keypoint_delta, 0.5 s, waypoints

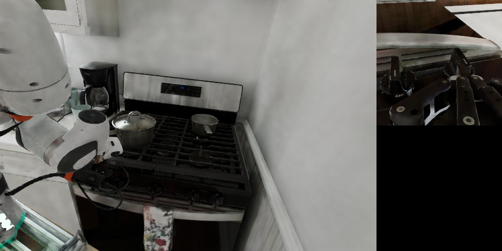R -321 526 570, -23 93 30, -96 -27 10, 0. Camera 525, 4 42 91, 100 -9 0

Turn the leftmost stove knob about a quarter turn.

R522504498481497500482494500
